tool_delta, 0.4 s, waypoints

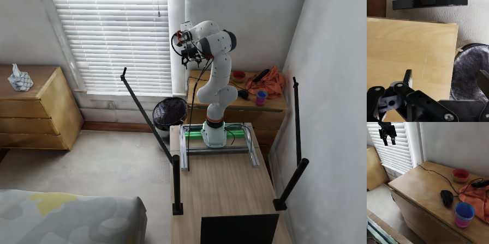R 72 1043 1632, 16 97 -18, -99 16 0, 89. Camera 1310, 0 71 71, 100 0 0

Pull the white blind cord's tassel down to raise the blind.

R461517460501485502500
